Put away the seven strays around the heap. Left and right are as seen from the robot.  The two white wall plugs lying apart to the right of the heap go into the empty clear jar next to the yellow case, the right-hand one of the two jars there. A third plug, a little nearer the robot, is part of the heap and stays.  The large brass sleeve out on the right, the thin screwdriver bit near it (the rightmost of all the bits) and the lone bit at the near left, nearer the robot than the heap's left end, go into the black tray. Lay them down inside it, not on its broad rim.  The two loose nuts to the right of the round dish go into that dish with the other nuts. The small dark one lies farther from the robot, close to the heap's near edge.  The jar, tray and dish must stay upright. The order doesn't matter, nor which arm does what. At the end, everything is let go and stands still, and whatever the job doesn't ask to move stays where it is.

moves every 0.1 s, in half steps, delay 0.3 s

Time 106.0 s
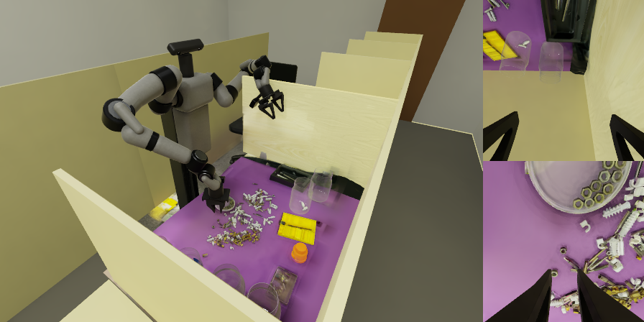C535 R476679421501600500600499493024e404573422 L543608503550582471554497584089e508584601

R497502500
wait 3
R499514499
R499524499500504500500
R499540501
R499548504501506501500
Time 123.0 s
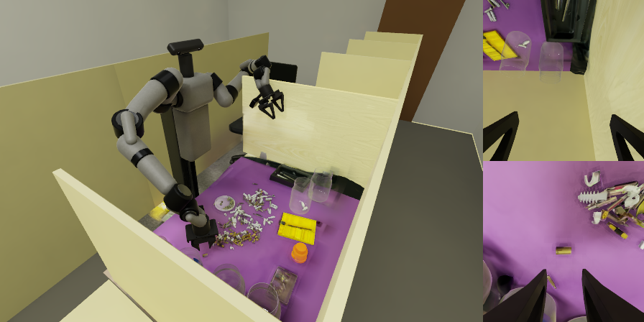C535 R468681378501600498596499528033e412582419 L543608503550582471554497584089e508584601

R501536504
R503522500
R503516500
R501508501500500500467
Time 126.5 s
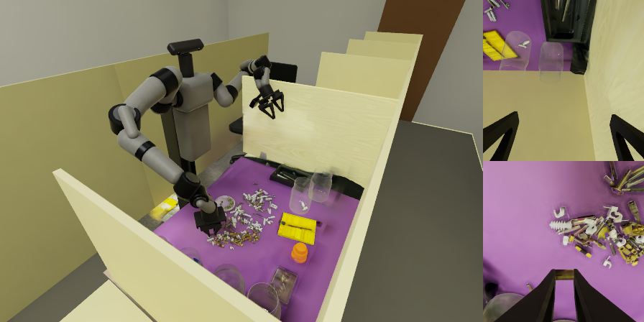C535 R478673394501600500594499533017e410576420 L543608503550582471554497584089e508584601

R595492623500486494490
R594492624500486494490
R594492621499486496490
R592494623499486496490
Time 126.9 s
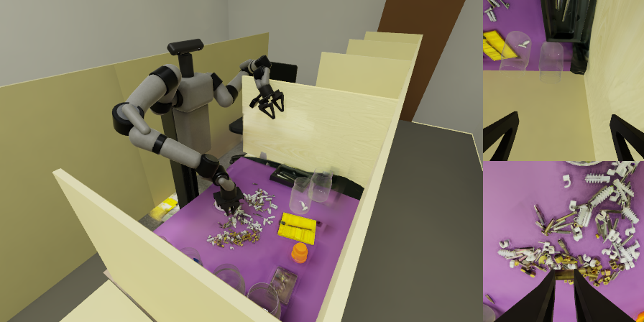C535 R494671416503600499592498540017e415577420 L543608503550582471554497584089e508584601

R595494625500486494490
R594494627500486494490
R594492627500486494490
R592494628501484496490
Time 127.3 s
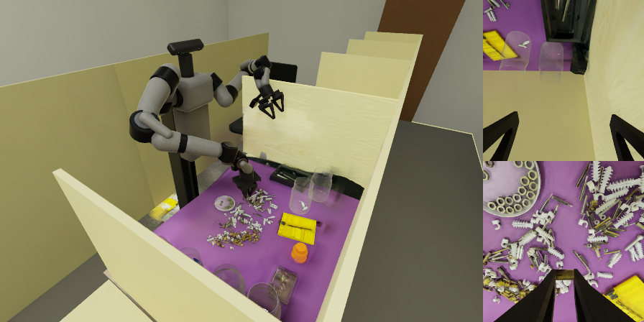C535 R511670440505600499588496547017e428584421 L543608503550582471554497584089e508584601

R584496614500488497490
R577498604500490497490
R557496573499492496490
R539496548
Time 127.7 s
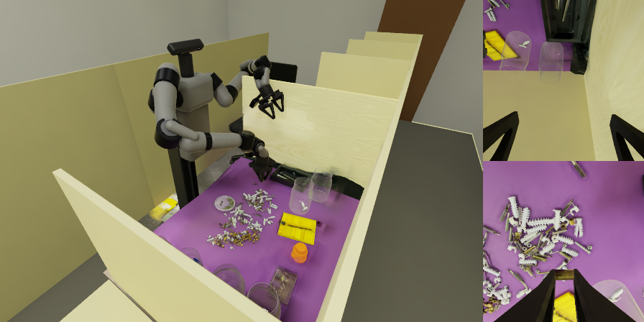C535 R528668463507600499583495556017e444591426 L543608503550582471554497584089e508584601

R518498519
R508502500
R504502496
R503502494
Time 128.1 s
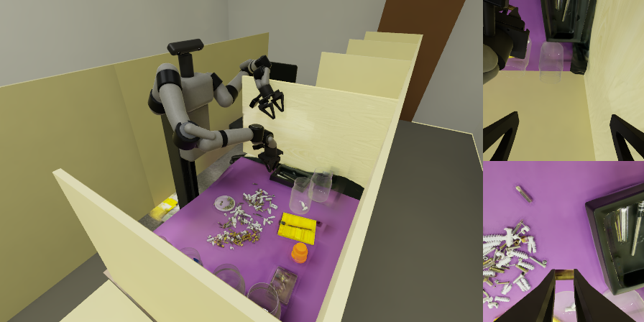C535 R536667476509600500580493559017e453595431 L543608503550582471554497584089e508584601

R504502496
R504502496
R503502497
hold
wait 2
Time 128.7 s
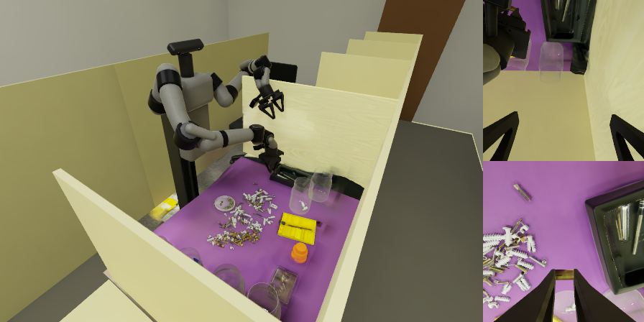C535 R536668475509600499581493559017e454596432 L543608503550582471554497584089e508584601

R516502502501500496490
R528504506501500493490
R565512520502500484490
R597512536502500473490
R621516549503500466490
R630520555505502465490
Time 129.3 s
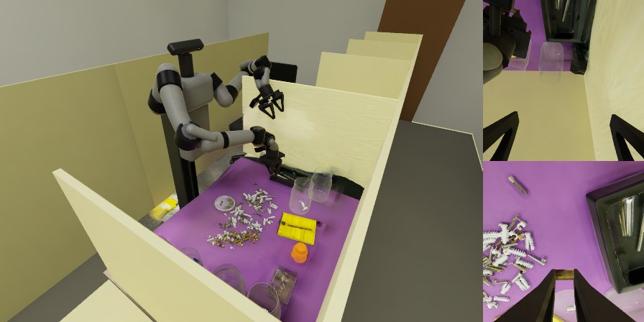C535 R544671474515599497581489557017e458599436 L543608503550582471554497584089e508584601

R617524548505502470490
R596526546503500475490
R560542533503498486490
R532554524503498494490
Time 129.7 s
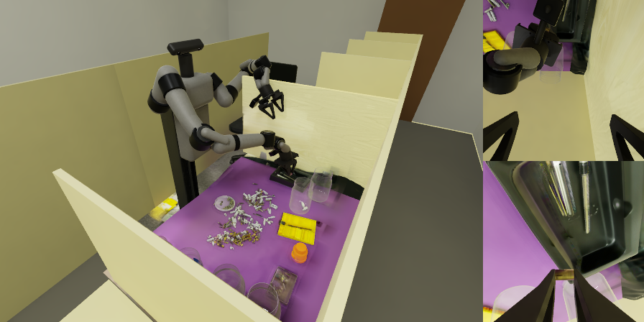C535 R565676480535594497579473556017e467605445 L543608503550582471554497584089e508584601

R514548514
R507538510
R507522510
R507516513
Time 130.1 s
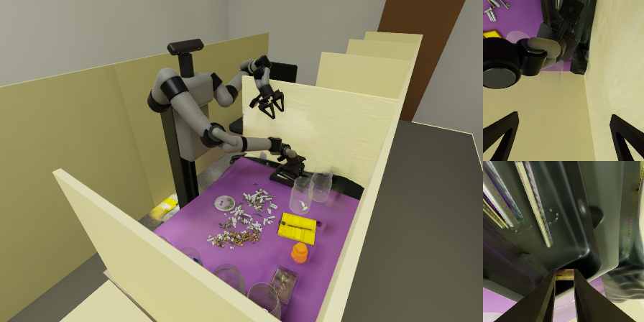C535 R573686483540592496577469556017e473608456 L543608503550582471554497584089e508584601

R503510511504498499514
R497508508504498501512
R494506508503498503510
R497504503
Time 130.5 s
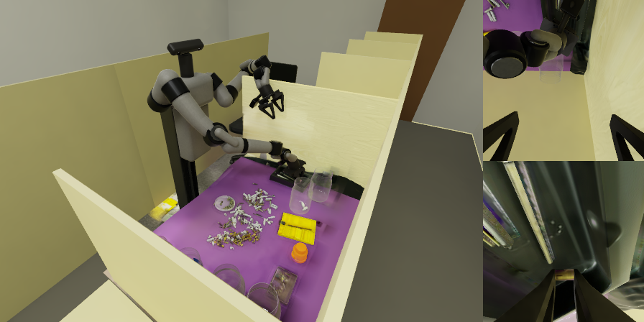C535 R575689483542591497576467556017e474610459 L543608503550582471554497584089e508584601

R496504501
R494506500
R496504501
R497502503
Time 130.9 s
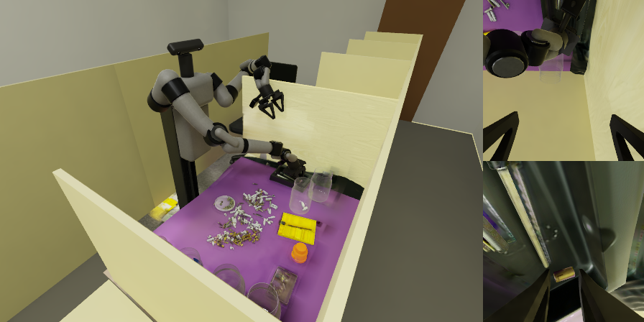C535 R575689484542591498576467556027e474610459 L543608503550582471554497584089e508584601

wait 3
R499490501
R500476503
R501456501
R501442496
R493430490497498497500
R477428488496496499500
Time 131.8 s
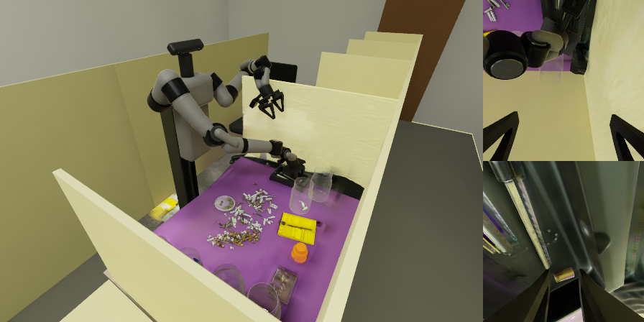C535 R573687486539592500576468556027e473609457 L543608503550582471554497584089e508584601

R441456482493482507500
R411482478491470514500
R383500472490464521500
R370500470488460523500
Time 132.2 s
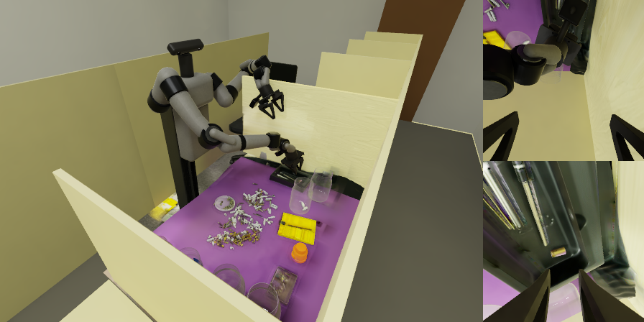C535 R568675487538593502573469561027e468606448 L543608503550582471554497584089e508584601

R393492476488462520493
R418488477491468517493e478450469
R444484482493470515500e493454484
R455480494493468515500
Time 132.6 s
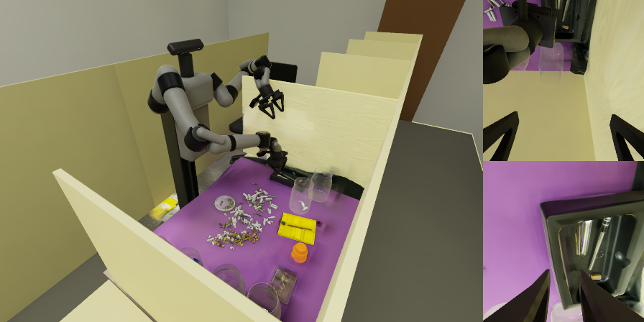C535 R542676483520598504557485581024e460600438 L543608503550582471554497584089e508584601

R435488491491470514500
R407498488491470514500
R414510486494476514500
R444518485496484510500
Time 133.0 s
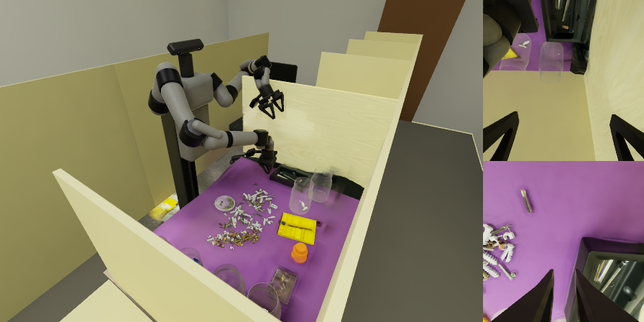C535 R530674482508600503539495592019e457594434 L543608503550582471554497584089e508584601

R479522490497492503500
R494528497
R504518499
R501508501
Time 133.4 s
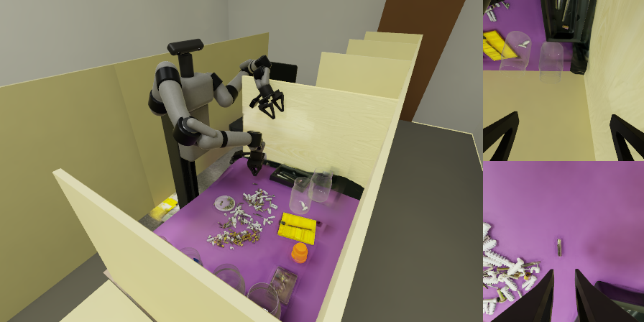C535 R516678480499600500526500597019e454592432 L543608503550582471554497584089e508584601

R506496506
R507494504
R506494503
R507494504
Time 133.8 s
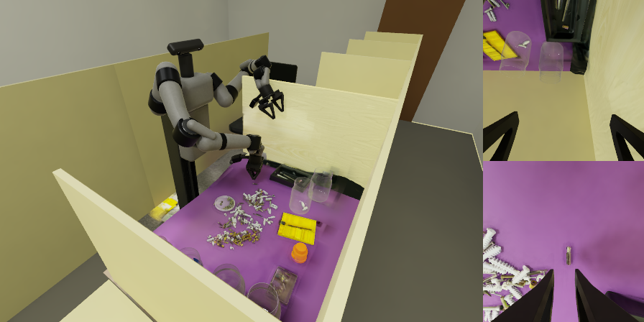C535 R516681479499600499527501596019e454593432 L543608503550582471554497584089e508584601

R506498503
R503498503
hold
hold
hold
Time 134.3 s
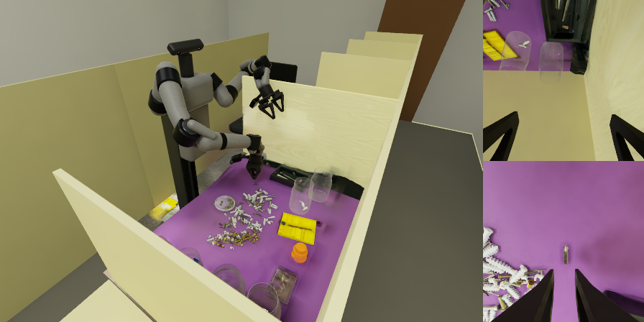C535 R516681479499600500526500596019e454593432 L543608503550582471554497584089e508584601

R501512499
R503522500
R507534501499500499500
R506544503
R501540504
R499530504
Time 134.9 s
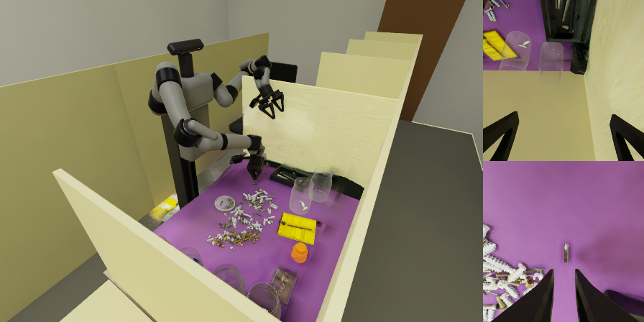C535 R518684479501600499526501596019e455594433 L543608503550582471554497584089e508584601

R499520504
R499516501
R500510500
R500504500
